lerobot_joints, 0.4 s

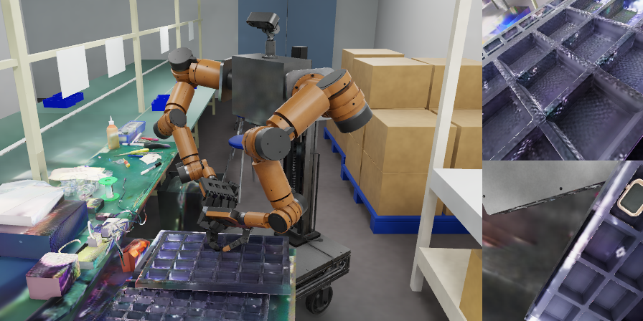R joints 149 -103 -50 42 -55 -55 -34, 366 98 -81, 11 2 -99, -83 -54 -10, 55, tips -96 -74 149, -108 -131 154, -82 -146 151, -38 -91 41, -19 -109 34. L joints -148 -80 -87 -76 -118 -97 50, 500 254 -86, 40 19 -89, 64 -76 13, 7, tips -99 83 140, -86 100 139, -51 98 130, -37 91 41, -19 109 34. Torso joints 518. Base. Camera 1282 1382 766, -58 -74 -34, -78 62 0
{"right_j1.pos": 149.2, "right_j2.pos": -103.3, "right_j3.pos": -49.6, "right_j4.pos": 41.8, "right_j5.pos": -54.9, "right_j6.pos": -54.7, "right_j7.pos": -33.7, "right_grip.pos": 37, "right_thumb_x.pos": -96.1, "right_thumb_y.pos": -73.6, "right_thumb_z.pos": 149.4, "right_index_x.pos": -108.0, "right_index_y.pos": -130.8, "right_index_z.pos": 154.4, "right_middle_x.pos": -82.1, "right_middle_y.pos": -146.4, "right_middle_z.pos": 150.8, "right_ring_x.pos": -37.9, "right_ring_y.pos": -90.6, "right_ring_z.pos": 41.4, "right_little_x.pos": -19.2, "right_little_y.pos": -109.1, "right_little_z.pos": 34.0, "left_j1.pos": -148.4, "left_j2.pos": -79.7, "left_j3.pos": -86.7, "left_j4.pos": -75.9, "left_j5.pos": -117.7, "left_j6.pos": -97.5, "left_j7.pos": 49.8, "left_grip.pos": 4, "left_thumb_x.pos": -99.2, "left_thumb_y.pos": 82.9, "left_thumb_z.pos": 139.7, "left_index_x.pos": -85.9, "left_index_y.pos": 99.6, "left_index_z.pos": 139.1, "left_middle_x.pos": -50.5, "left_middle_y.pos": 98.0, "left_middle_z.pos": 130.0, "left_ring_x.pos": -37.4, "left_ring_y.pos": 90.7, "left_ring_z.pos": 41.2, "left_little_x.pos": -18.8, "left_little_y.pos": 109.3, "left_little_z.pos": 34.0, "t1.pos": 518.2, "forward.pos": 0.0, "left.pos": 0.0, "turn_left.pos": 0.0}

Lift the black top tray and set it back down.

{"right_j1.pos": 149.0, "right_j2.pos": -102.2, "right_j3.pos": -46.1, "right_j4.pos": 43.7, "right_j5.pos": -56.6, "right_j6.pos": -54.0, "right_j7.pos": -36.1, "right_grip.pos": 36, "right_thumb_x.pos": -96.2, "right_thumb_y.pos": -74.2, "right_thumb_z.pos": 148.8, "right_index_x.pos": -108.4, "right_index_y.pos": -131.4, "right_index_z.pos": 154.6, "right_middle_x.pos": -82.5, "right_middle_y.pos": -146.9, "right_middle_z.pos": 150.8, "right_ring_x.pos": -37.9, "right_ring_y.pos": -90.8, "right_ring_z.pos": 41.9, "right_little_x.pos": -19.2, "right_little_y.pos": -109.3, "right_little_z.pos": 34.4, "left_j1.pos": -148.4, "left_j2.pos": -79.6, "left_j3.pos": -86.7, "left_j4.pos": -75.9, "left_j5.pos": -117.7, "left_j6.pos": -97.5, "left_j7.pos": 49.8, "left_grip.pos": 4, "left_thumb_x.pos": -99.3, "left_thumb_y.pos": 83.3, "left_thumb_z.pos": 139.2, "left_index_x.pos": -86.3, "left_index_y.pos": 100.1, "left_index_z.pos": 139.2, "left_middle_x.pos": -51.0, "left_middle_y.pos": 98.7, "left_middle_z.pos": 130.6, "left_ring_x.pos": -37.2, "left_ring_y.pos": 90.8, "left_ring_z.pos": 42.0, "left_little_x.pos": -18.7, "left_little_y.pos": 109.4, "left_little_z.pos": 34.5, "t1.pos": 518.2, "forward.pos": 0.0, "left.pos": 0.0, "turn_left.pos": 0.0}
